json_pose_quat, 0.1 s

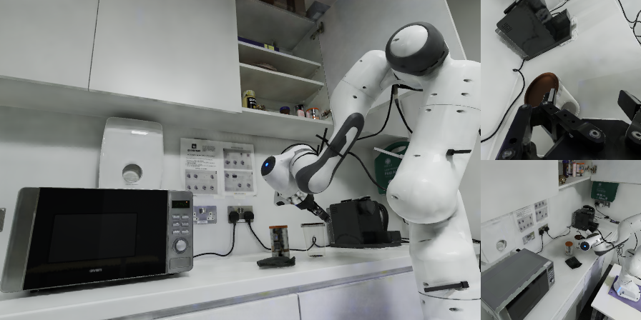R 425 -66 159, 33 -82 -46, -85 -5 -53, 88. Camera -351 599 124, 88 -39 27, -39 -92 -5
{"arm": {"position": [0.425, -0.066, 0.159], "rotation": [0.142, 0.523, -0.676, 0.499], "gripper": 0.088}}

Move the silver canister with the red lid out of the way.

{"arm": {"position": [0.458, -0.031, 0.162], "rotation": [0.139, 0.629, -0.505, 0.575]}}
